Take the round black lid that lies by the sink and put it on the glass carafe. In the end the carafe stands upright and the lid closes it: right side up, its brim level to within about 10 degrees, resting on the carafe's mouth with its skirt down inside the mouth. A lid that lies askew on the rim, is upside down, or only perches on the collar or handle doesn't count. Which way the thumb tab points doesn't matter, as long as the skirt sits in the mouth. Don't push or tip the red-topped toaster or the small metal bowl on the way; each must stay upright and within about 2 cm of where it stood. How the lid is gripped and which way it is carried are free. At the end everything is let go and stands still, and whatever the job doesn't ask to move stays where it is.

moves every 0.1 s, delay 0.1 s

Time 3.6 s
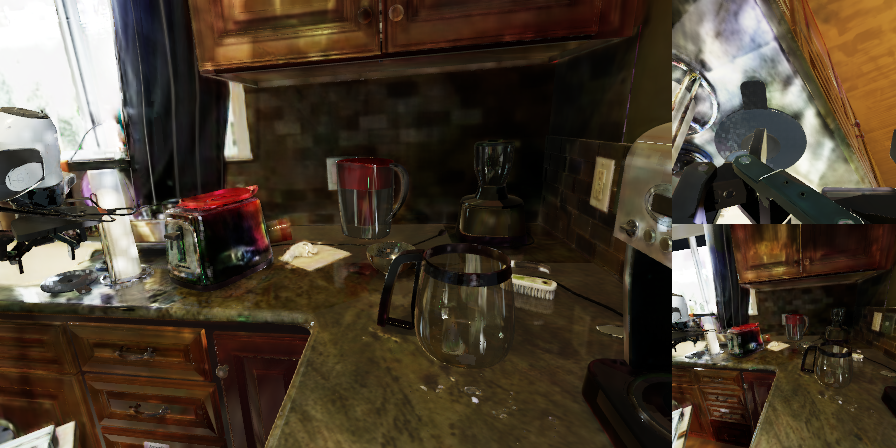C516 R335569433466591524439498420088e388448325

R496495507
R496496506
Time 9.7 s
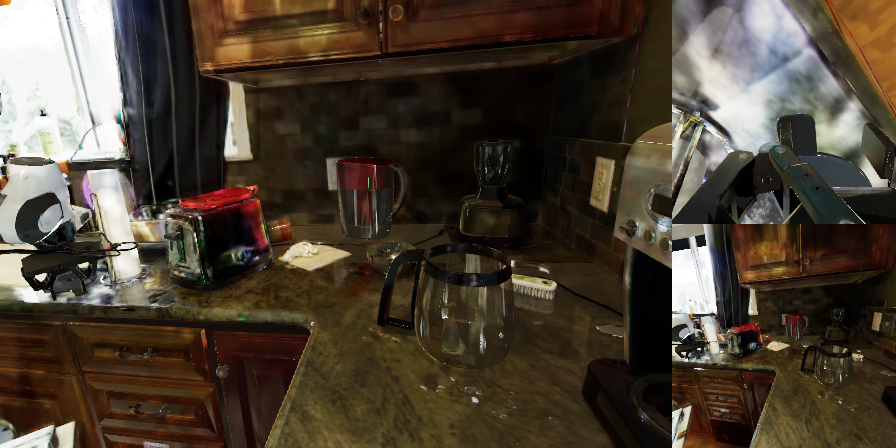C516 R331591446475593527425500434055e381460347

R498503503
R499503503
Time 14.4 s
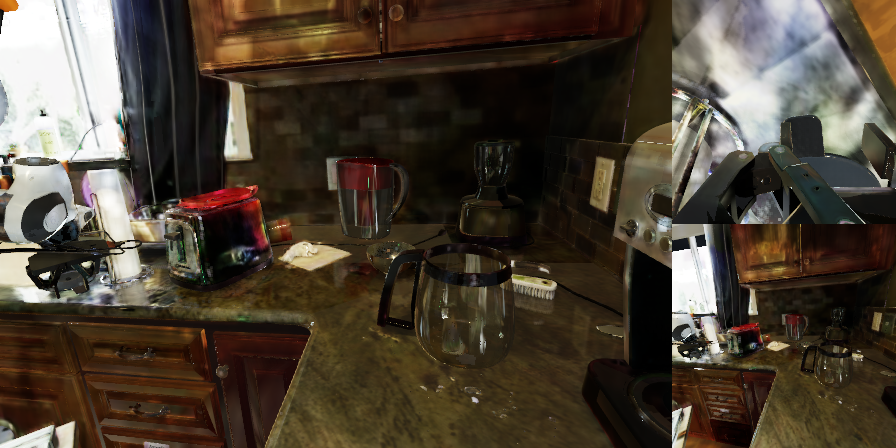C516 R331591449475593528427501432055e381461349

R502486480
R502486483
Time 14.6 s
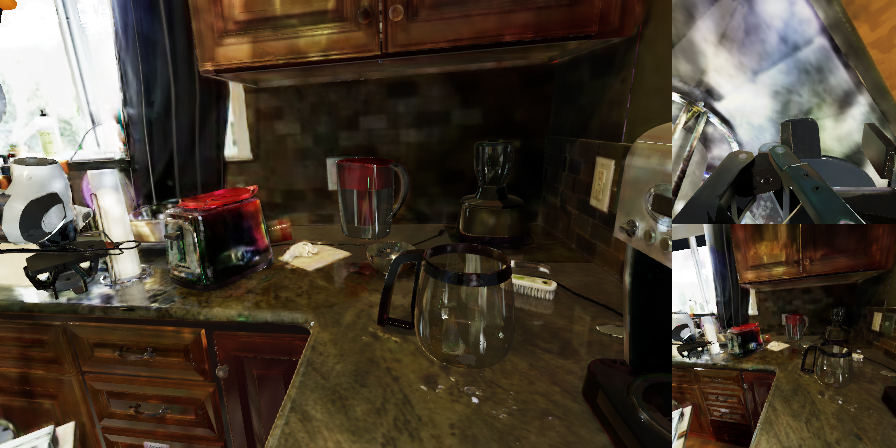C516 R331591448475593528427501432055e381461348

R502486485
R501485488
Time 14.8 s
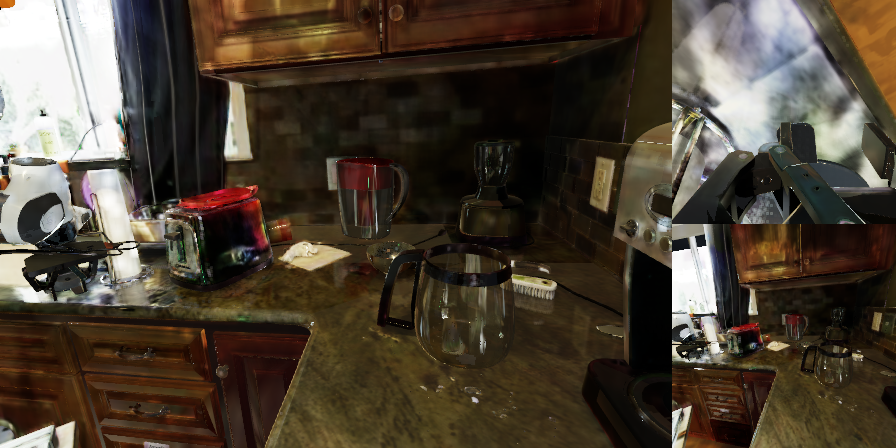C516 R331591446475593527427500432055e381460348

R501485490
R500484491
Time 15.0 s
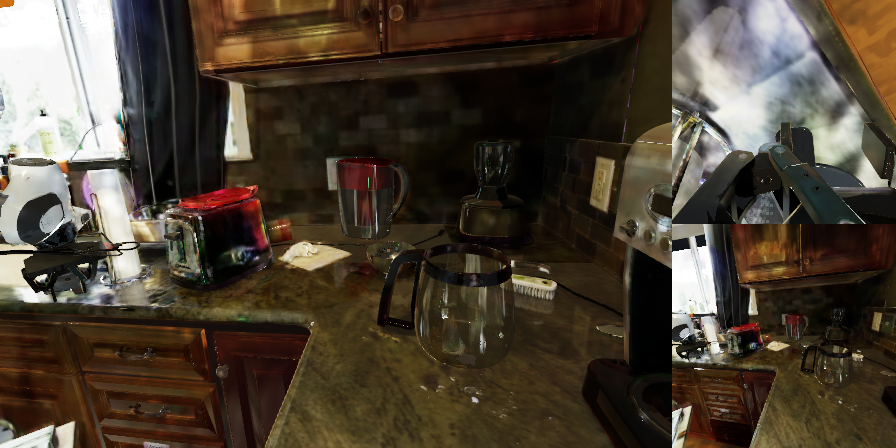C516 R332592446475593527427500431055e381460348

R500484492
R500484493
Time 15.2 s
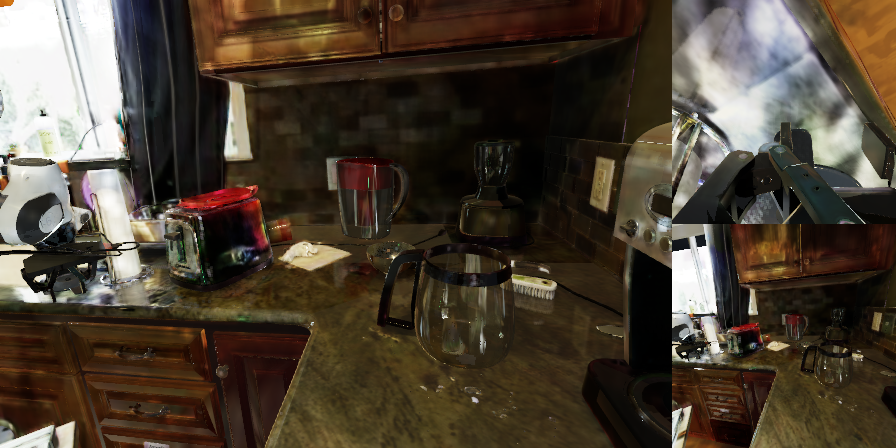C516 R331591445475593527427500431055e381460347

R501487495
R502491498
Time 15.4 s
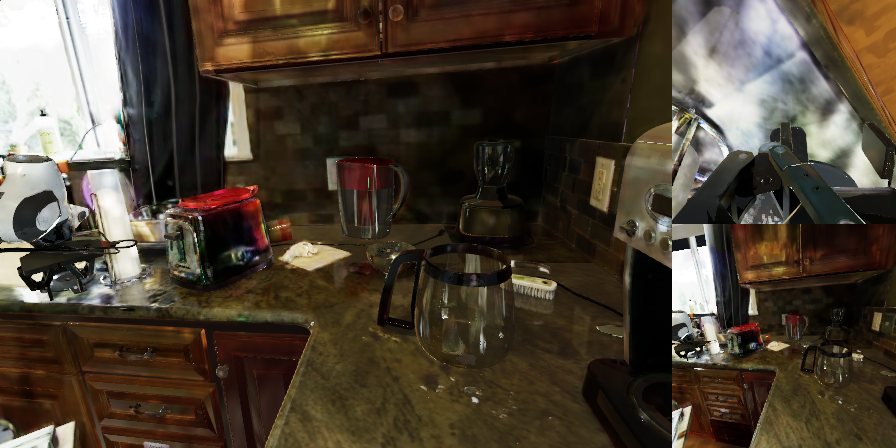C516 R331589444475593527428501431055e382458345

R502496500
hold
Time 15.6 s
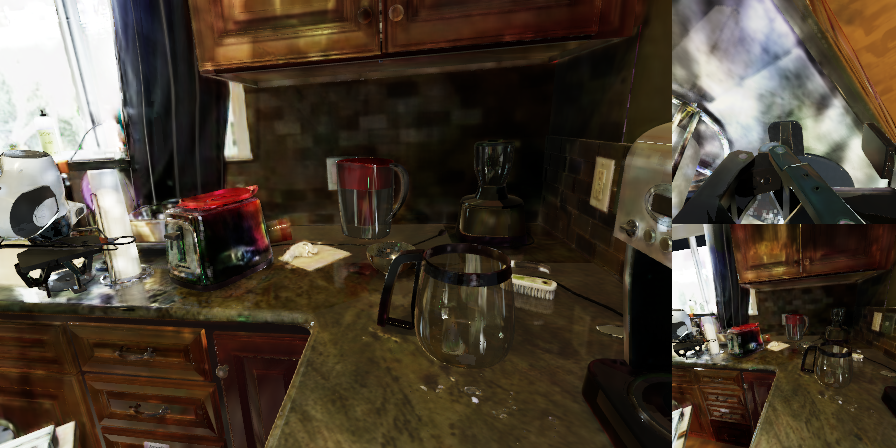C516 R331587443475593527428501431055e382457344

R500503502
R499503502
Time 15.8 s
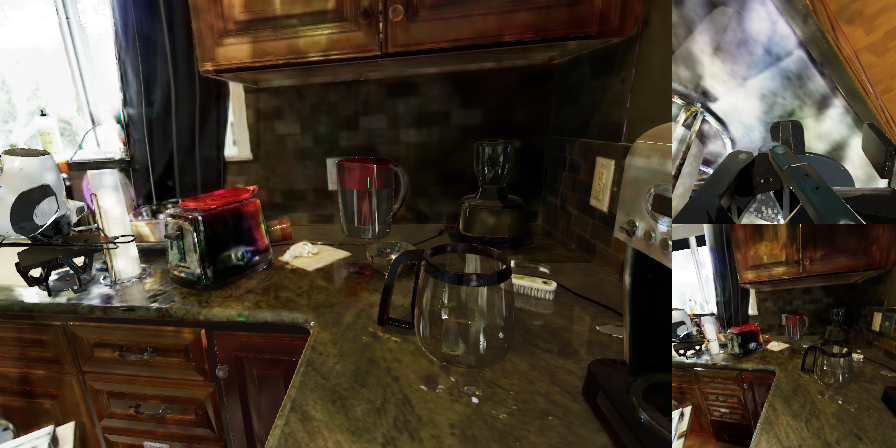C516 R332587443475593527428501431055e382457343

R498503502
R498503502
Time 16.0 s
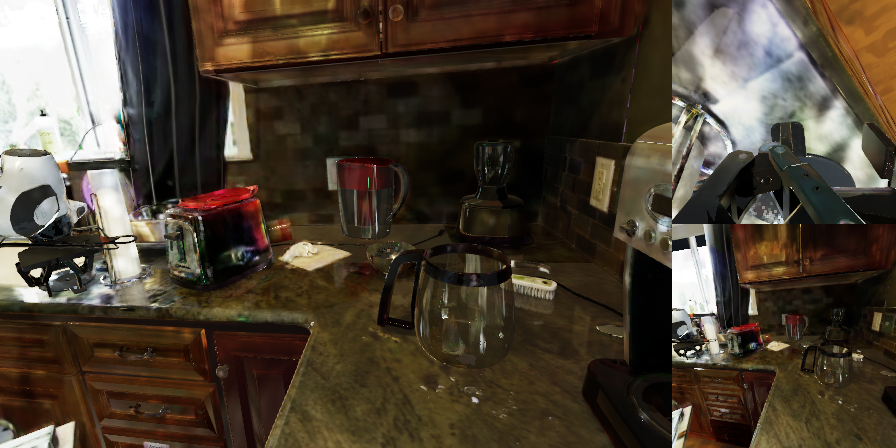C516 R332587443475593527428501431055e383457343

R498503503
R498503503
R498503503
R498502503
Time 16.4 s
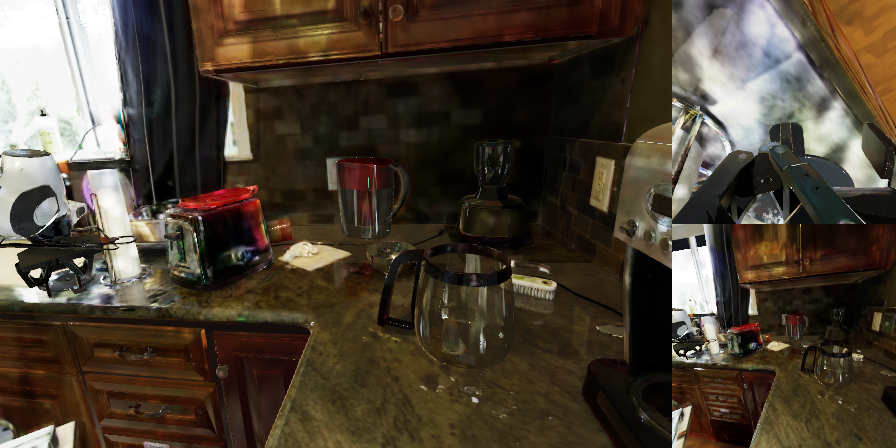C516 R332587443475593527428500431055e382457344

R498501504
R498500504
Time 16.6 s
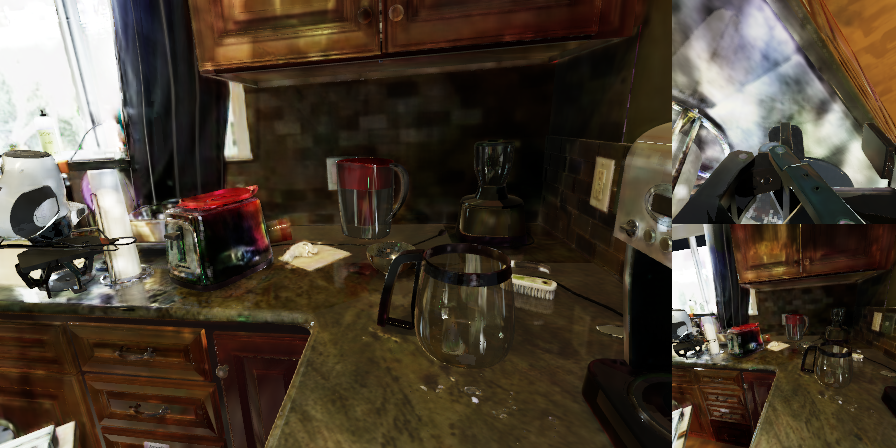C516 R332588443475593526428500431055e382457344

R499499504
R499499502
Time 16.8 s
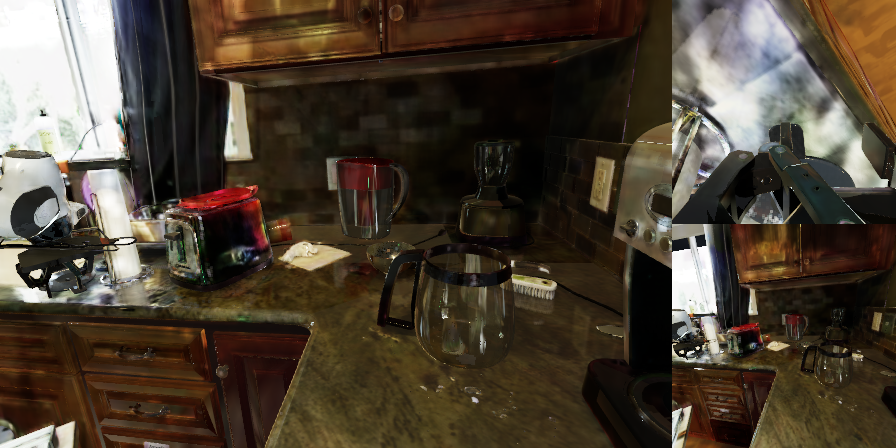C516 R332588443475593527427500431055e382457344

hold
hold
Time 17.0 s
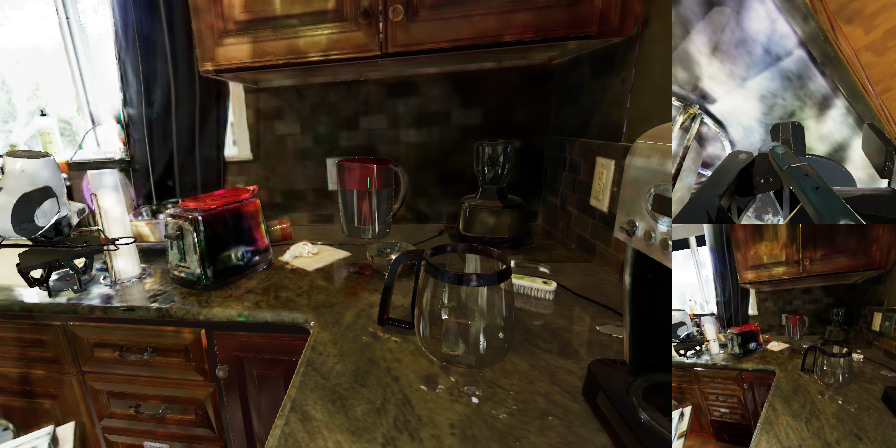C516 R332588444475593527427500431055e382458344

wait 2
R502500504500498500500
R504500508
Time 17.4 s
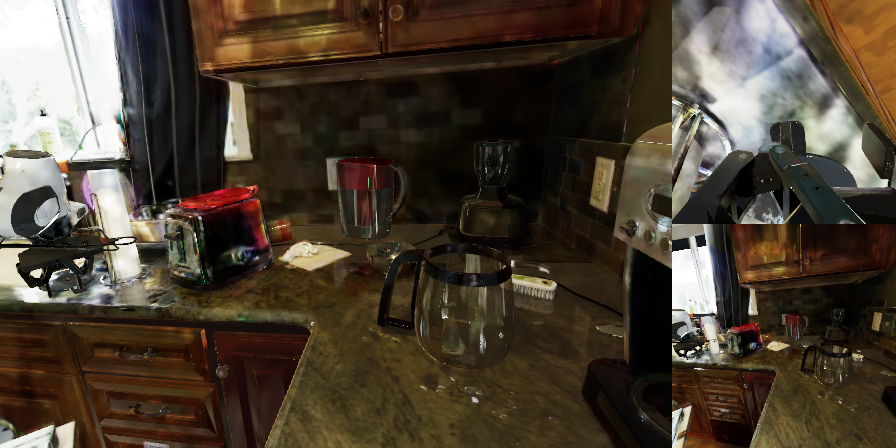C516 R331588444475593527427500431055e382458344

R504501514500496500500
R504503518499495500500
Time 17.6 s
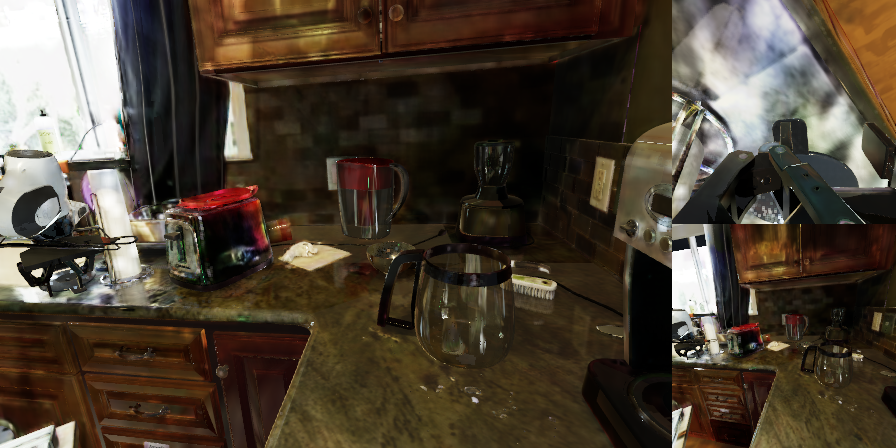C516 R332587445474593527428500431055e382458345

R500506517499496500500
R496508516498497500500
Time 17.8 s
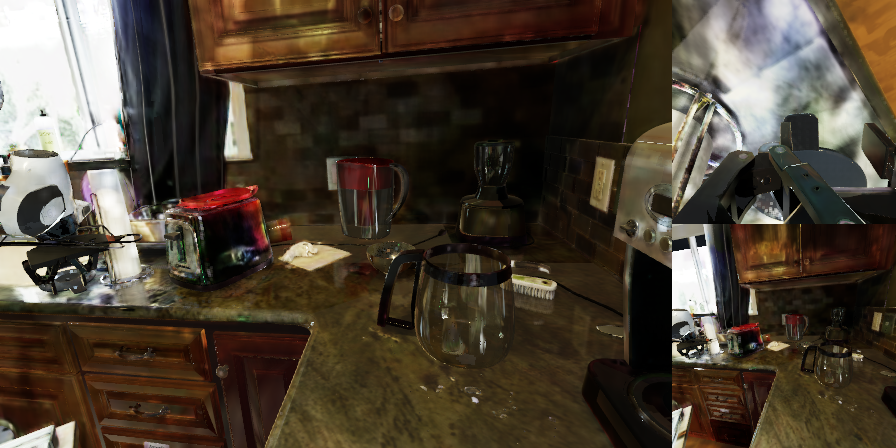C516 R332588447474593527429501429055e383459346

R494510511
R494511507
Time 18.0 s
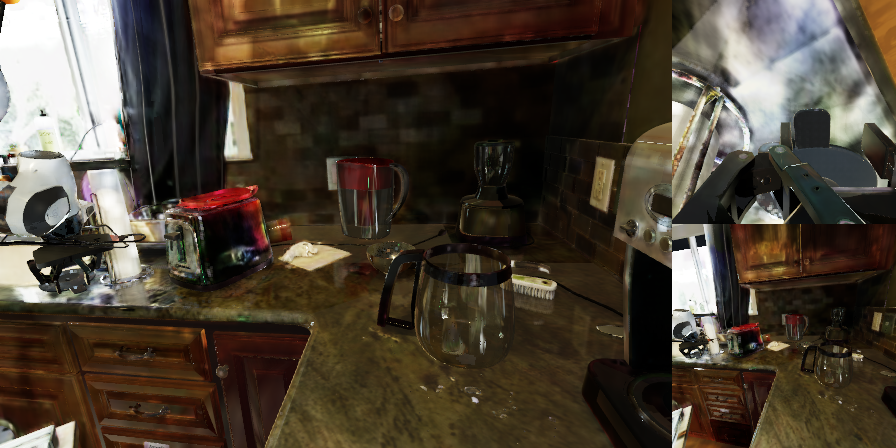C516 R332588450473593527430501429055e383460348

R496509503
R498507501
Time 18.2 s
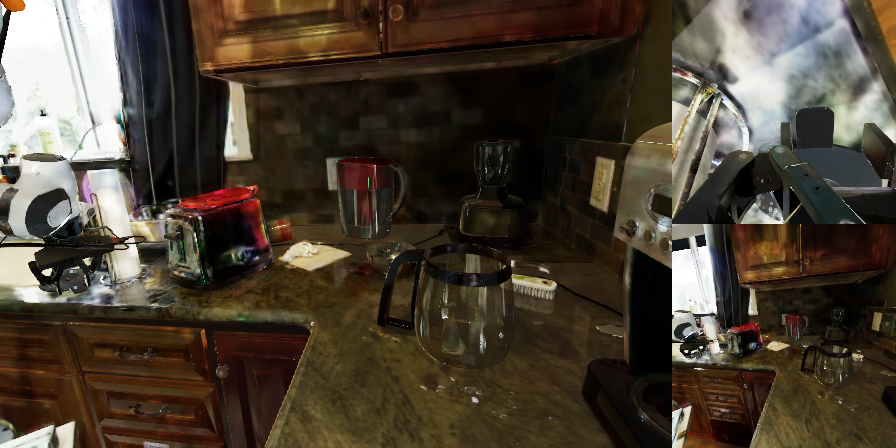C516 R331590451473593526430500429055e382461350

R499504500
hold
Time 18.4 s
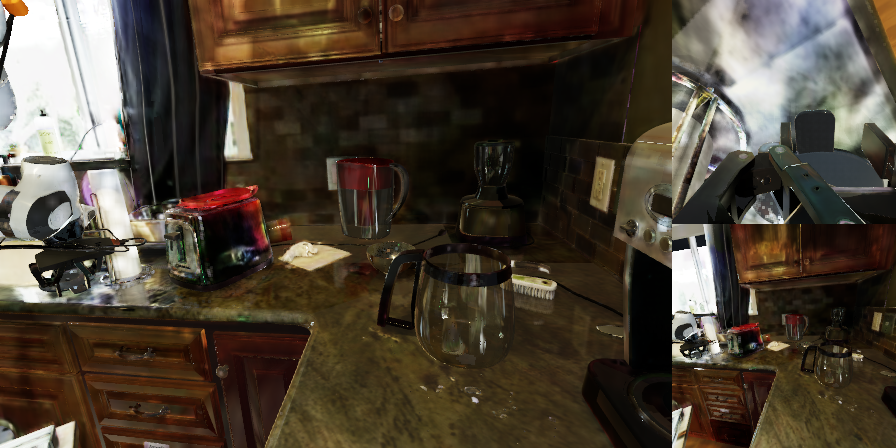C516 R331591451473593526430500429055e382462351

hold
hold
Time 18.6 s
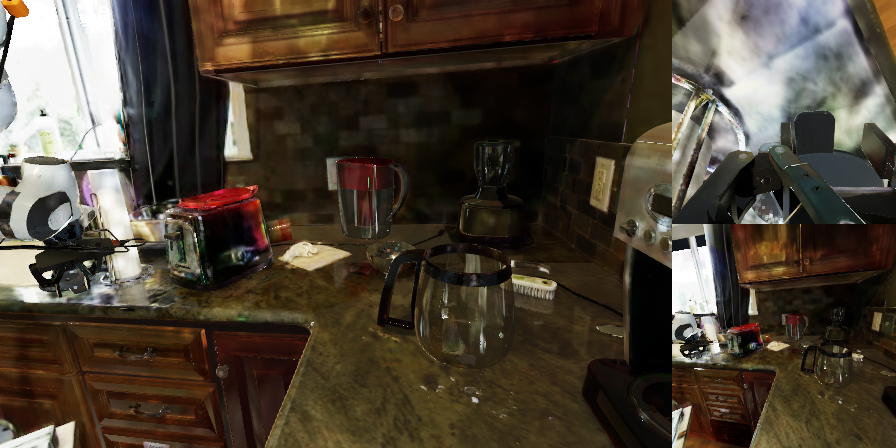C516 R331591451473593526430500429055e382462351

hold
hold
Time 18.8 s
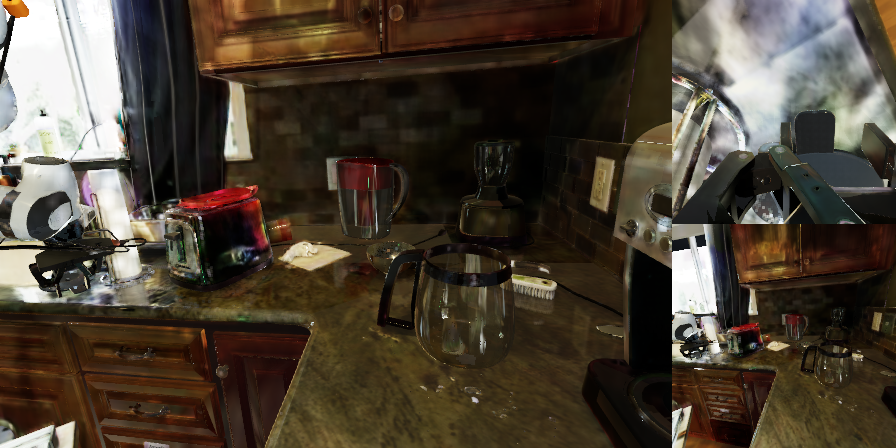C516 R331591451473593526430500428055e382462351

hold
hold
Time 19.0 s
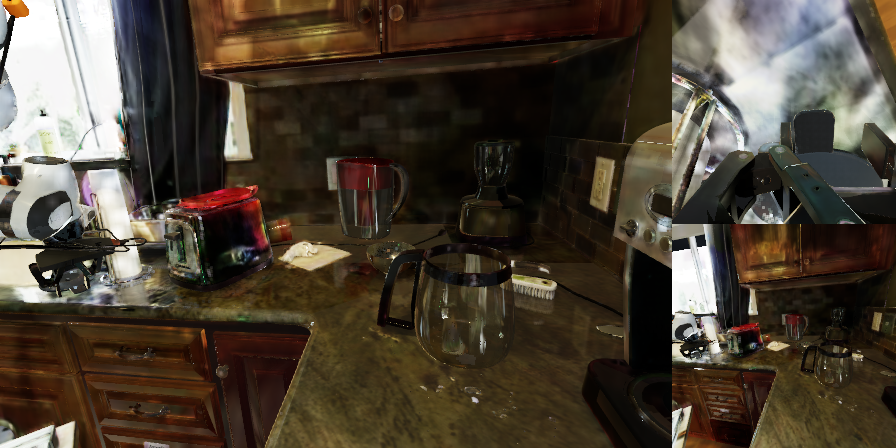C516 R330591451473593525431499428055e382462351

hold
hold
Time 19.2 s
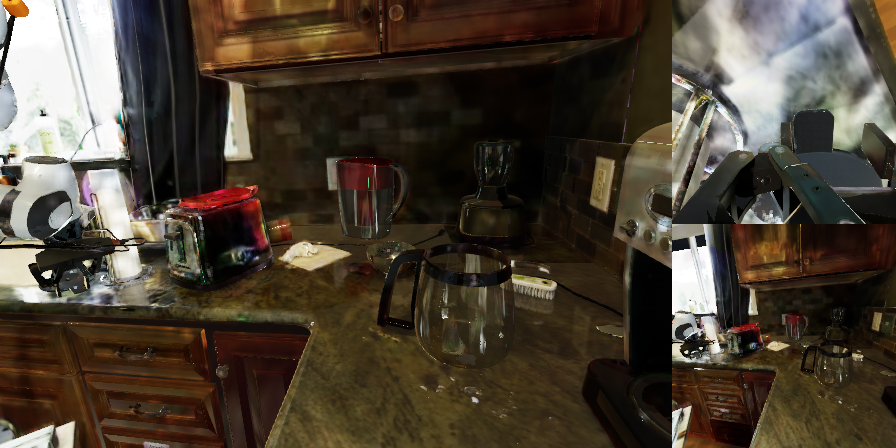C516 R330591451473593525431499428055e382462351

hold
R502499500500500500460
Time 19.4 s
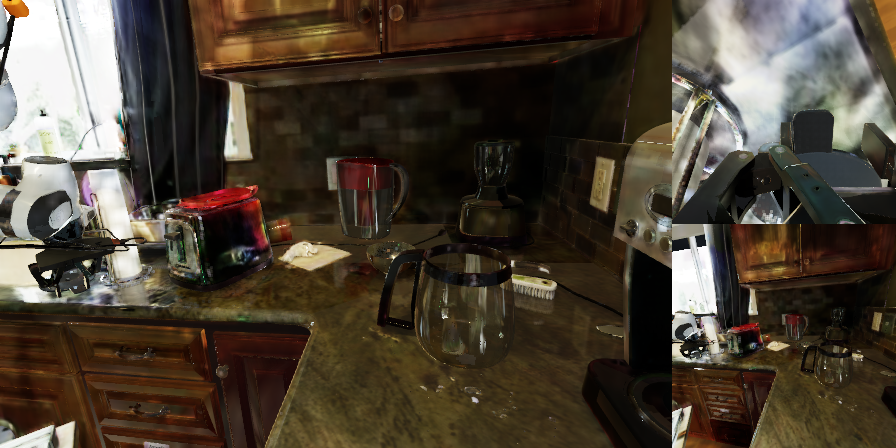C516 R330591451473593525431500427055e382462351

R502498500500500500460
R502498500500500500460
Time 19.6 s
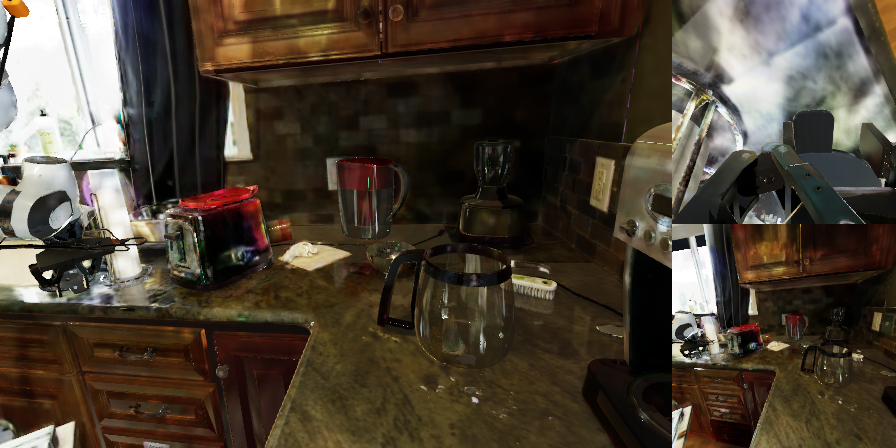C516 R330591451473593525431500427047e382462351

R501499500500500500460
R501499500500500500468
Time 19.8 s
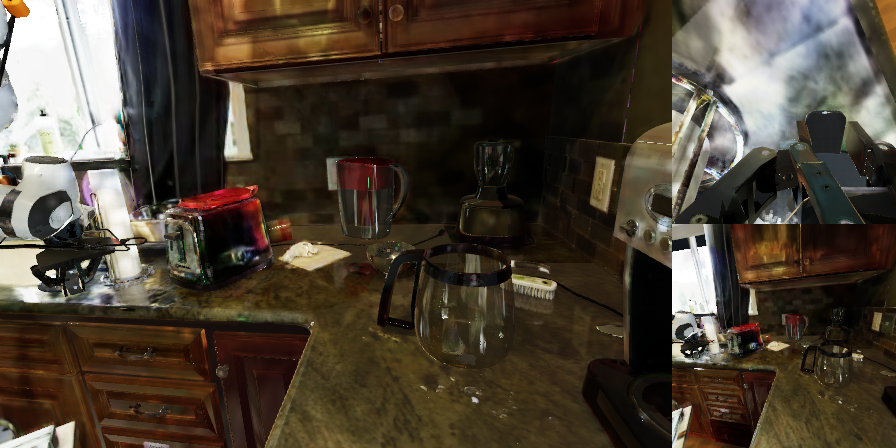C516 R331591451473593525431500427030e382462351

R501499499500500500473
R501499499500500500473
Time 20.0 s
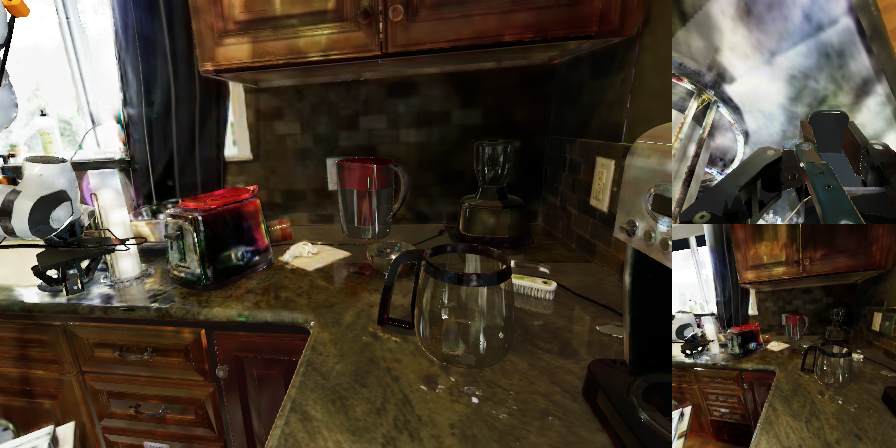C516 R331591451473593525431500427027e382462351

R501499499500500500473
R503492496
R505484492
R511471479
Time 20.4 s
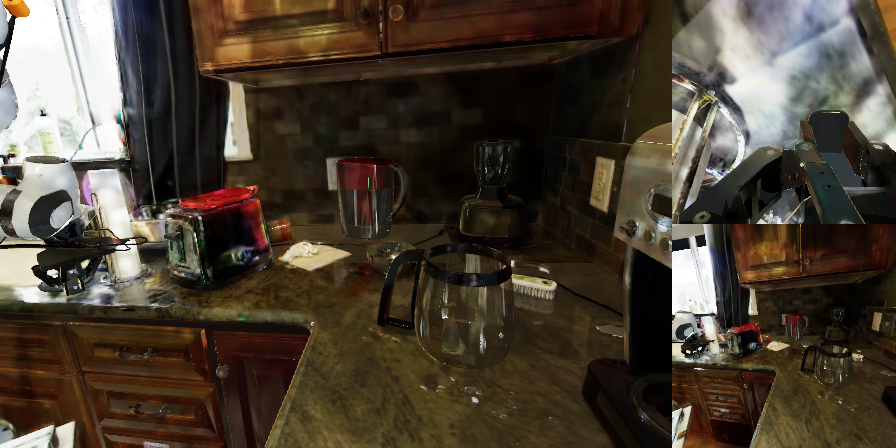C516 R331591451473593525431500427027e382462351

R517458467
R527447450
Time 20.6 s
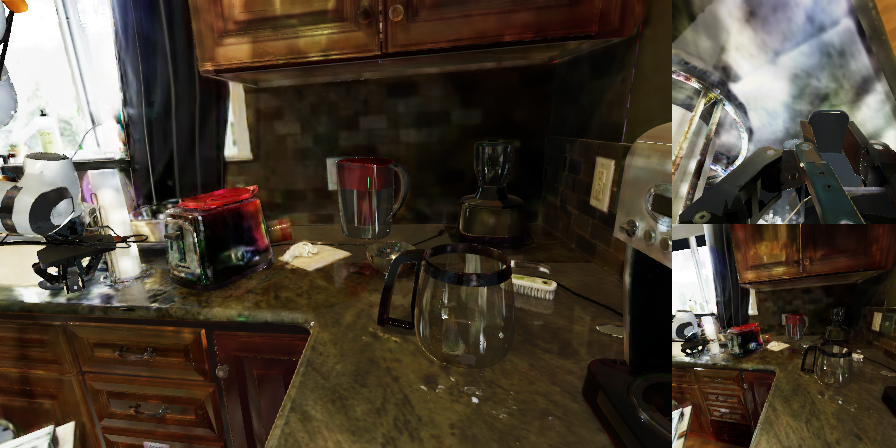C516 R332589450473593525431499427027e383460349

R536439436
R543437428
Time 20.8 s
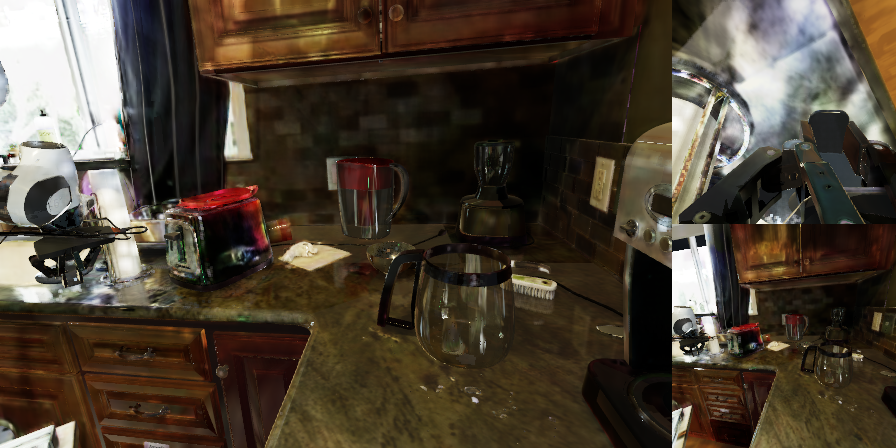C516 R335582446473593525432500427027e385456342

R548437424
R553440425501504500490
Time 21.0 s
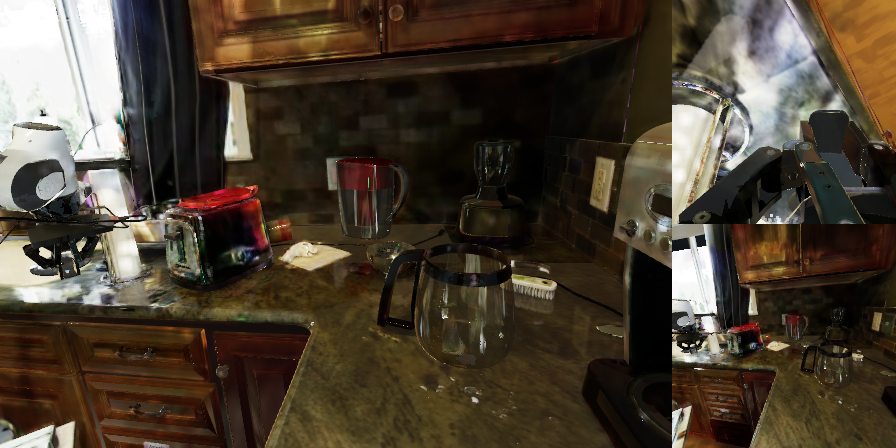C516 R341574438473593524432499427027e388451331

R556443427501507500490
R560446431501511500490
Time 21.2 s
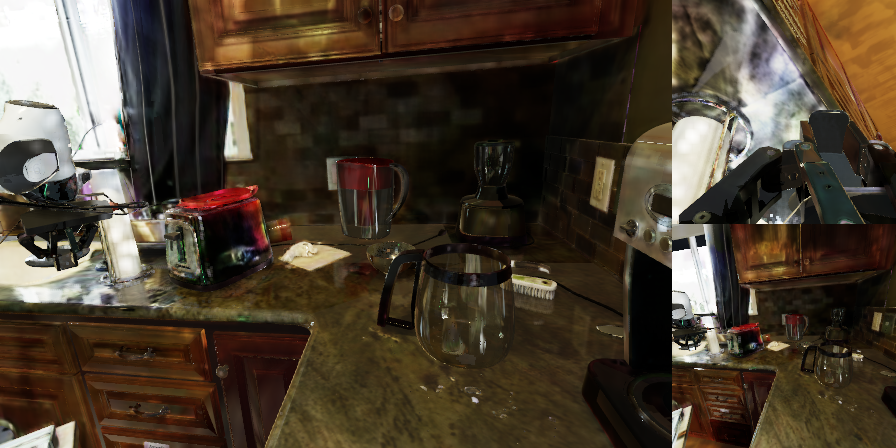C516 R348565430474594524431499428027e390447317

R563449435501513501490
R566452440501516502490
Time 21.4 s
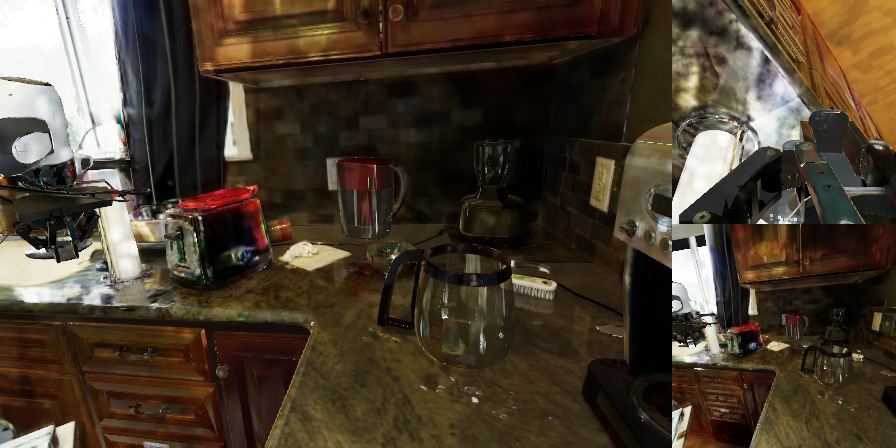C516 R357558421476594524428500430027e391445302

R568454444501519502490
R570458448501521501490
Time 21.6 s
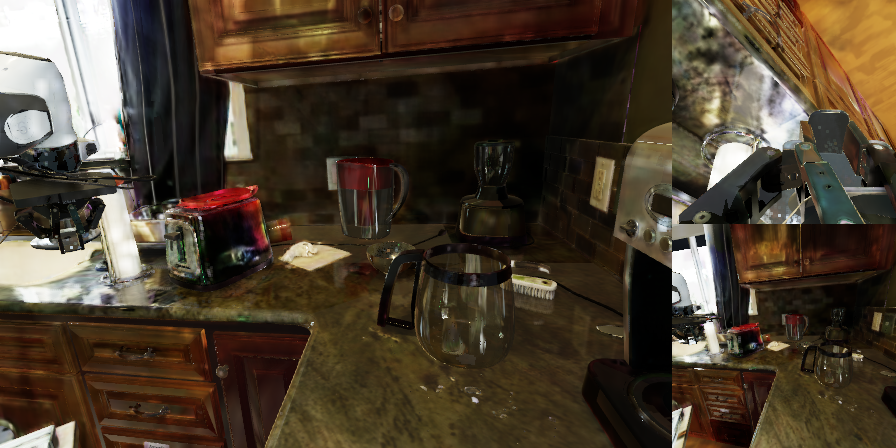C516 R367551414477594525424499435027e392446288

R573462452501522500490
R576467457500523500490
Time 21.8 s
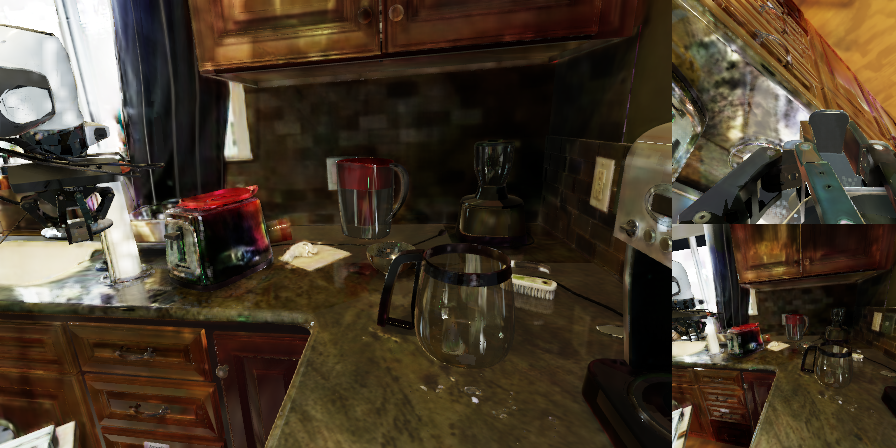C516 R378545408479594527418498443027e391449276

R577470461500524500490
R579475466500525500490
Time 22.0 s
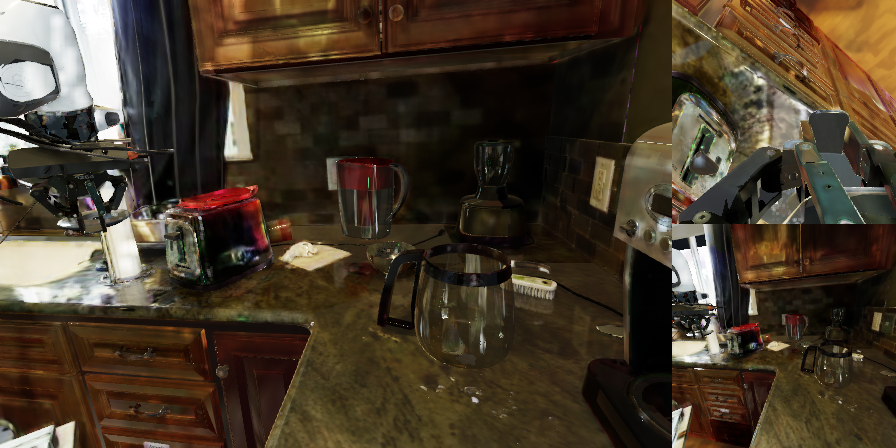C516 R390540402483594528412498452027e388453268

R579478469500525500490
R580483473500525500490
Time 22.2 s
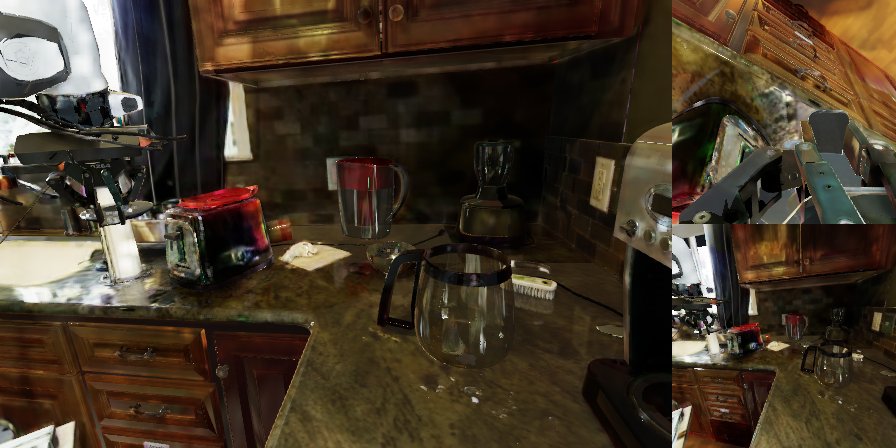C516 R403536397487595529407499462027e384456263

R580485476499525500490
R581487479499525500490
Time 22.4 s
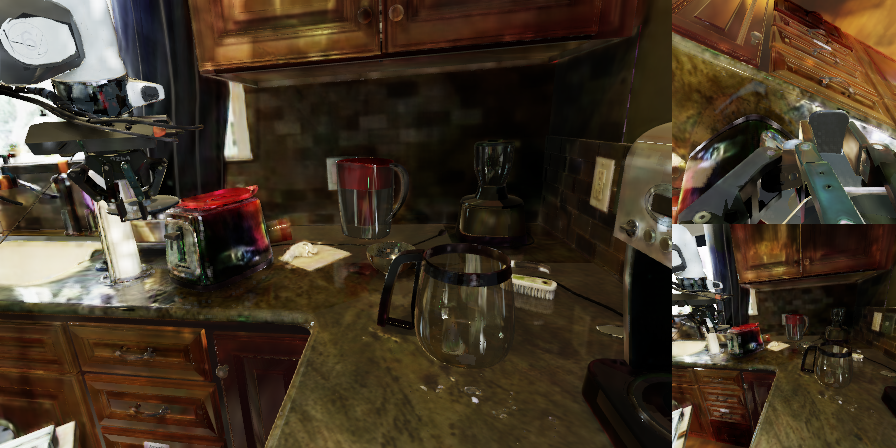C516 R415533393491595530404499474027e380458261

R582488482499525500490
R583491485499524501490
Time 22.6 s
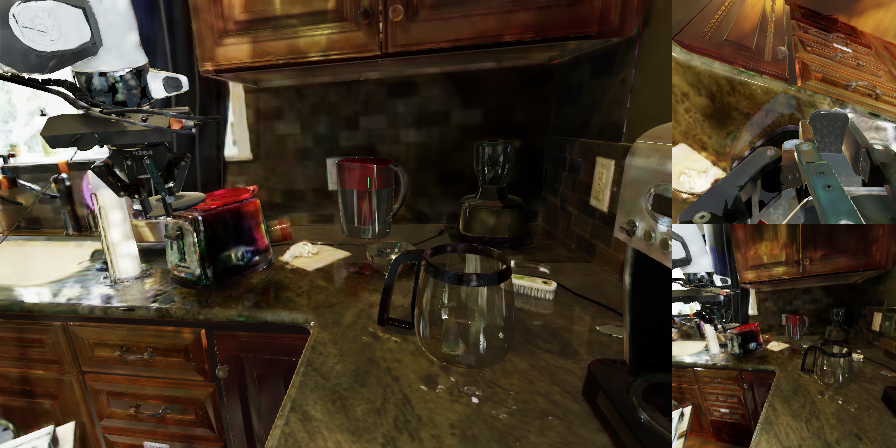C516 R428532389495595531401500486027e377458262

R585494488498523501490
R587498491498522502490
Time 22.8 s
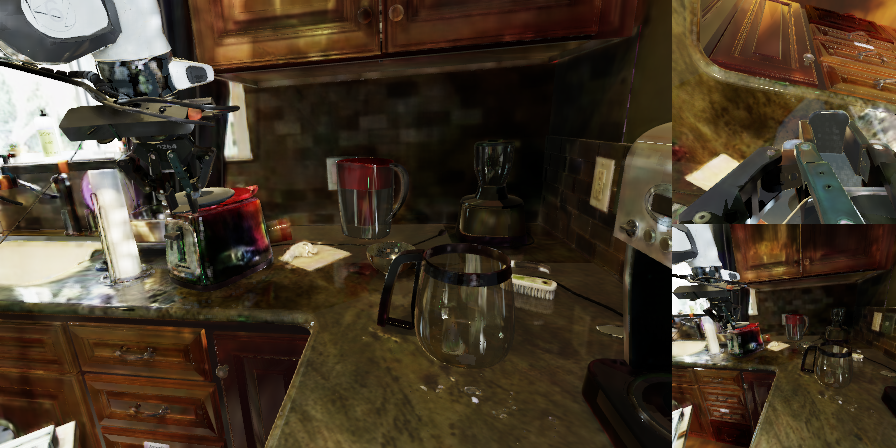C516 R443530384500595531400500500027e375456266

R589501493497521501490
R591504495498520501490
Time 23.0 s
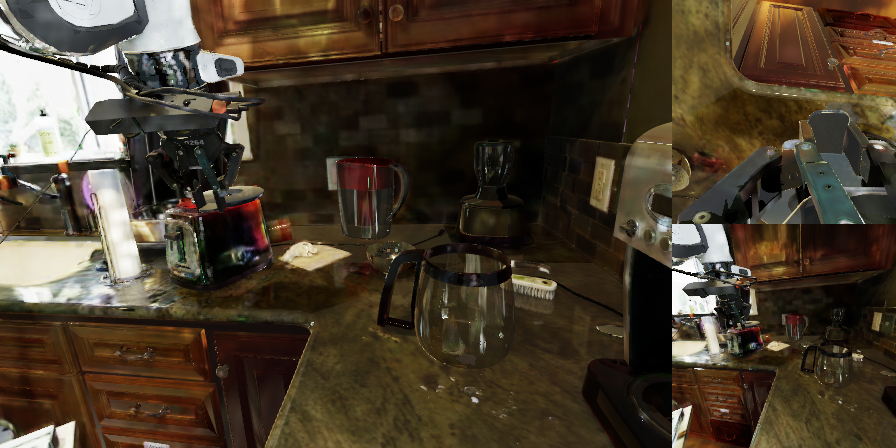C516 R453530382502595530400500507027e376454269

R593506497498519500490
R594509496499518500490
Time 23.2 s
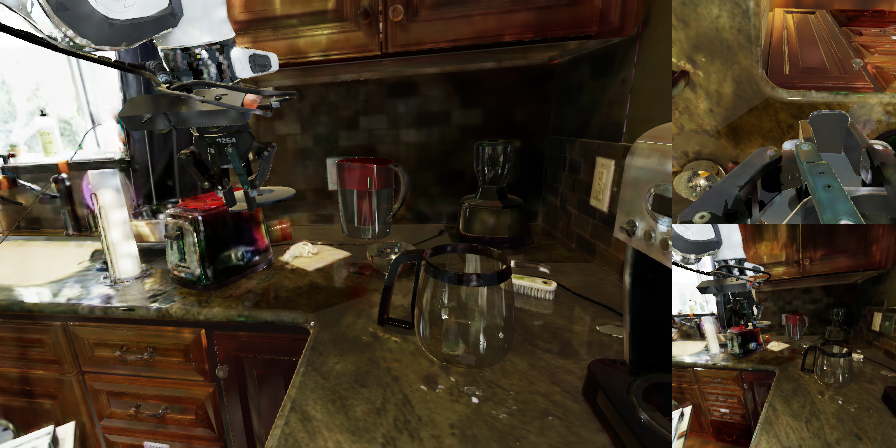C516 R465530379504596528401499517027e379451275

R594510495499516500490
R588511495499512499490
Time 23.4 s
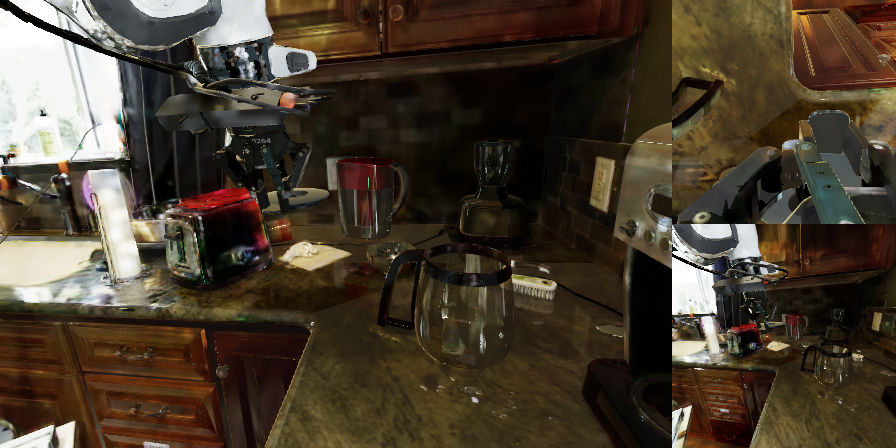C516 R478531377506596527403499525027e384448282

R581512495499507499490
R564510497500503498490
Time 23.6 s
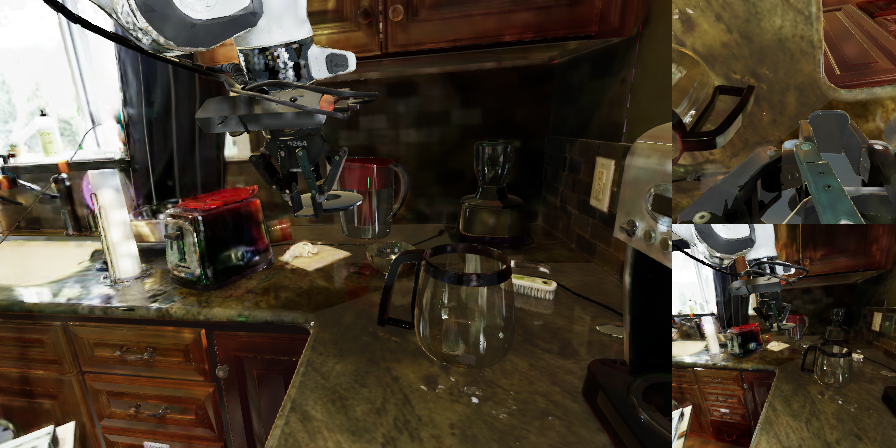C516 R490532374507596526405499532027e390447287

R550508499
R531504505
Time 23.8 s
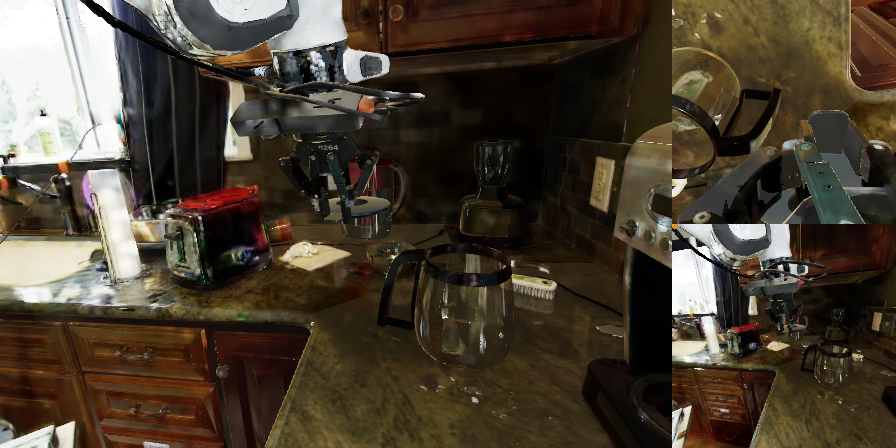C516 R499534372508597524406500533027e395446292

R518500509
R509498511504500499490
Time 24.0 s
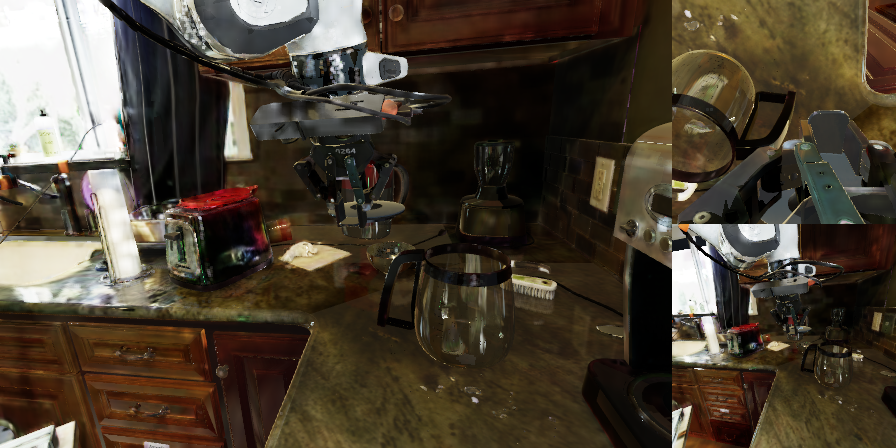C516 R503535371509597523406501533027e397445295

R505497511504500499490
R504498511504500500490
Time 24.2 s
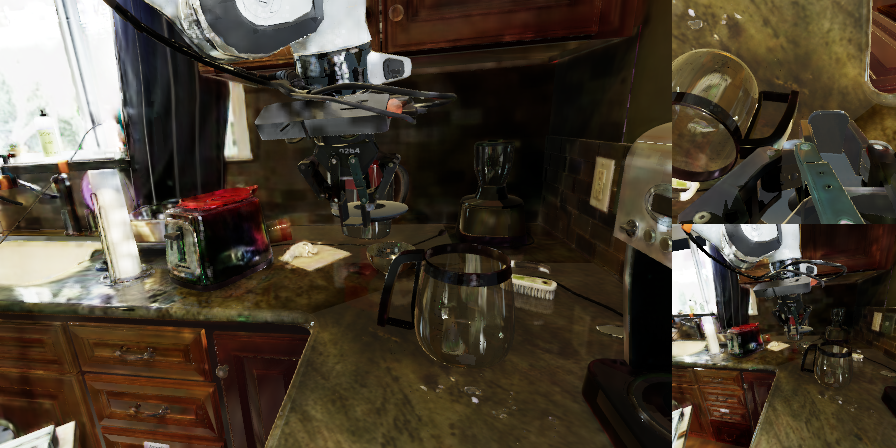C516 R504535371509597523406501533027e398445295

R504498510504500500490
R504499509503500500490
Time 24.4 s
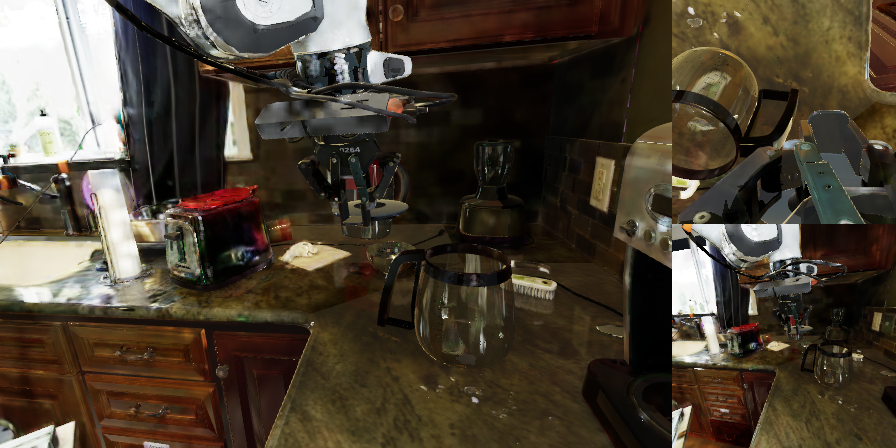C516 R504535372509597524406500533027e398445295

R503500507
R502501505
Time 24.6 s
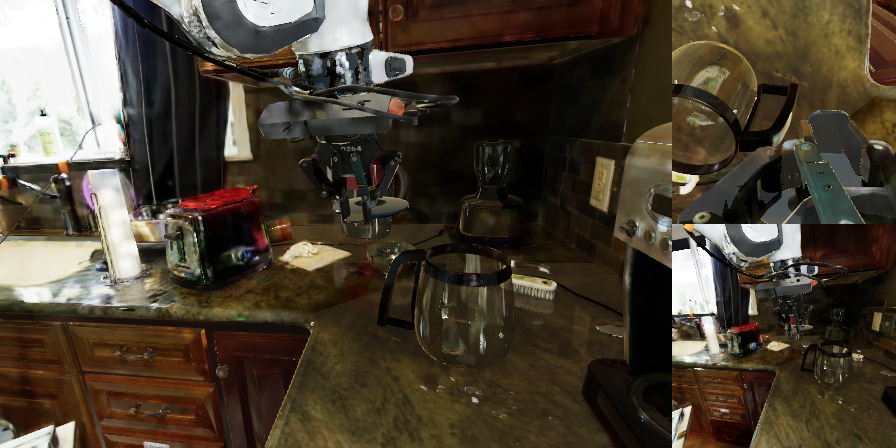C516 R505535373509596525406500533027e398445296

R500501503
hold
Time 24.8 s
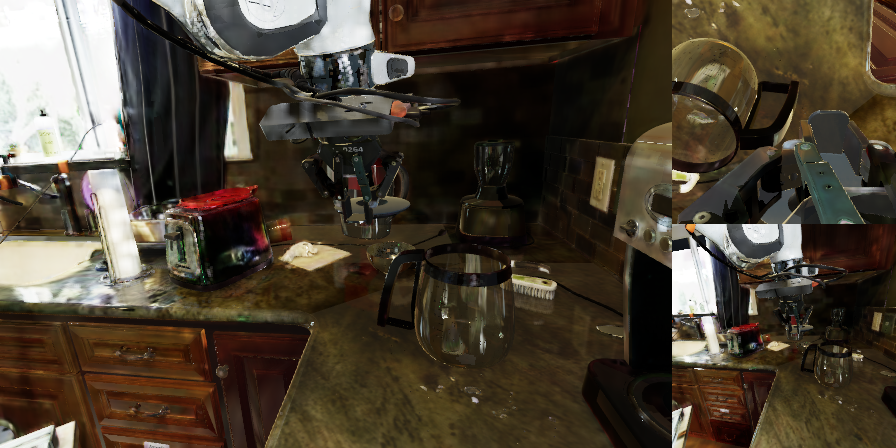C516 R505535373509596525406500534027e399445296

hold
R498499501
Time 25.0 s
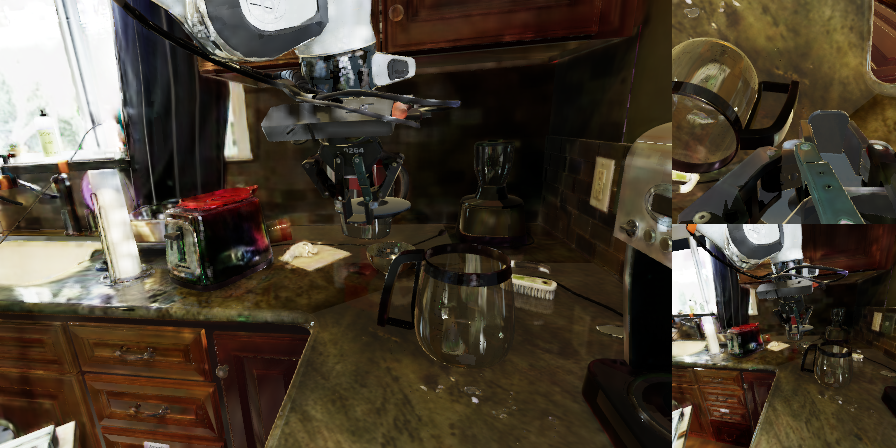C516 R505535373509596525406500534027e399445296

R498499501
hold
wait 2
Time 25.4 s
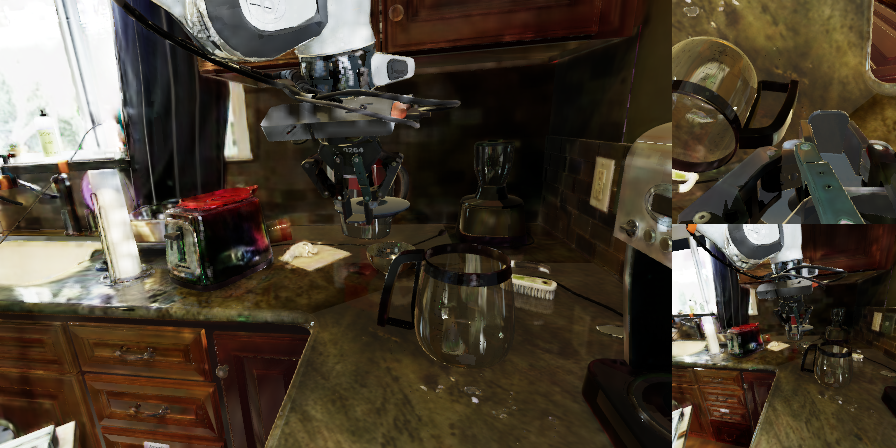C516 R505535374509596526406500533027e399445296

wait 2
R509499496
R518499492
R534500486
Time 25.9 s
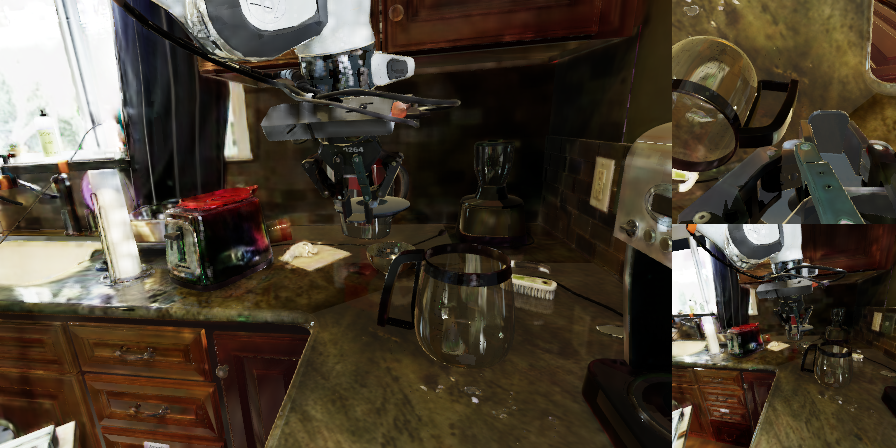C516 R506535374509596526406500533027e399445297

R547502480
R557505477
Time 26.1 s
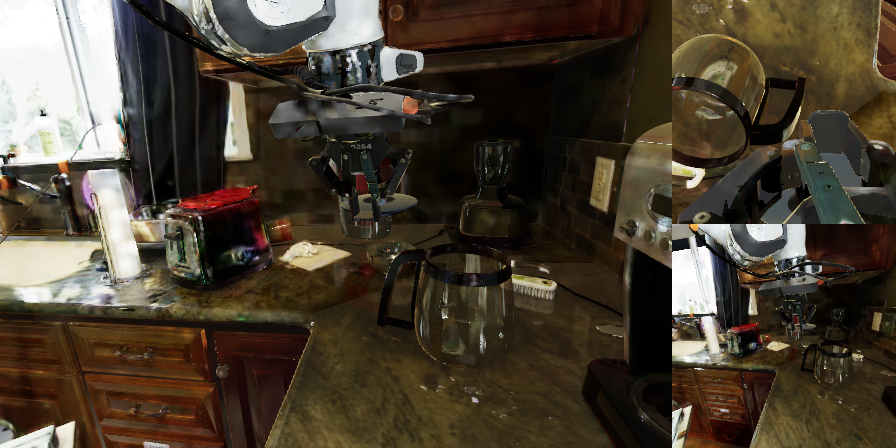C516 R511534371510596527406500534027e402446298

R561507476
R562512476
